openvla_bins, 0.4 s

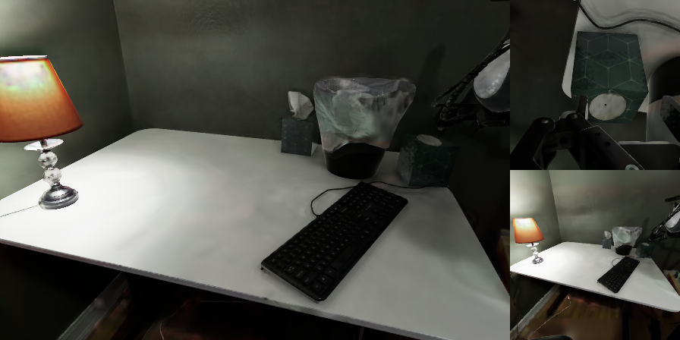R 503 -93 798, 1 51 86, -100 1 1, 73. Camera 451, 0 -90 -43

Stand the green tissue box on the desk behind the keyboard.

147 133 140 134 129 131 196
